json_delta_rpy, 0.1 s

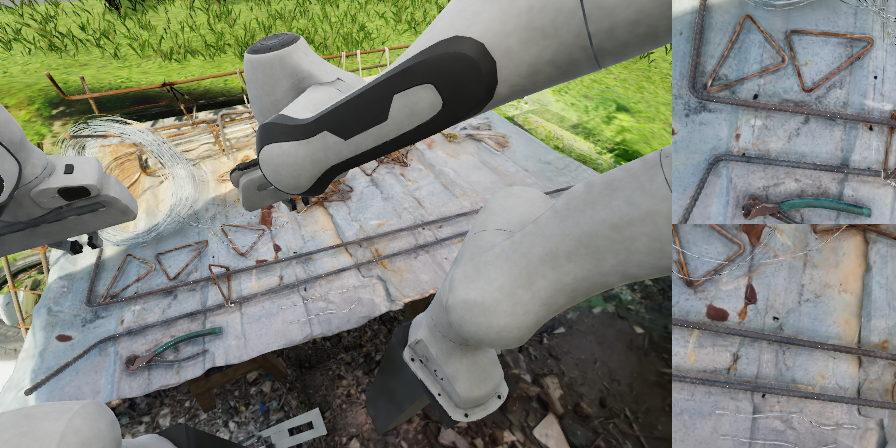R 280 -99 271, -1 -3 -100, 7 -100 3, 17. L 309 259 289, 0 0 -100, 1 -100 0, 16. Camera -123 0 708, 58 -25 -77, -39 -92 1

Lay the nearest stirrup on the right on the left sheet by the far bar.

{"right": {"position": {"x": -0.5, "y": -0.2, "z": 0.6}}, "left": {"grip": 0.21}}
